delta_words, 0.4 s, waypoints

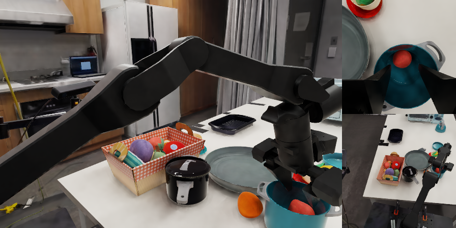R 255 286 387, 29 95 12, 37 0 -93, 51. Camera 367, -1 27 96, 100 3 0

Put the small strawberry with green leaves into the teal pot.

R left 4 up 26 near 1 ccw 8 tipright 1 open 11
